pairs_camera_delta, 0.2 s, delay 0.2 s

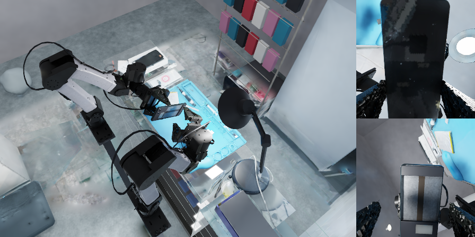R 11 -4 1050, -36 -74 57, -45 67 59, 94. L -57 -33 1051, 73 64 -23, 44 -70 -57, 74. Camera 1038, 0 -53 -85

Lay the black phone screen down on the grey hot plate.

R: position x=-9 y=-5 z=+7 rotation rx=-0.8 ry=+0.2 rz=+0.1 | L: position x=+0 y=+0 z=+0 rotation rx=+0.0 ry=+0.1 rz=-0.1 grip=-17
